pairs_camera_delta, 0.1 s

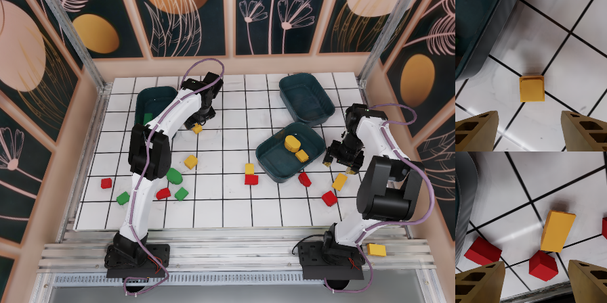R 370 53 951, 0 56 83, 91 34 -23, 54. L -116 -117 1068, -21 21 96, 83 -48 28, 53. Camera 956, -2 -50 -87

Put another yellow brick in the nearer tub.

R: position x=+26 y=+27 z=+8 rotation rx=+1.0 ry=+6.6 rz=+9.5 grip=+2 | L: position x=-6 y=+2 z=+18 rotation rx=+0.5 ry=-1.2 rz=-1.3 grip=-1
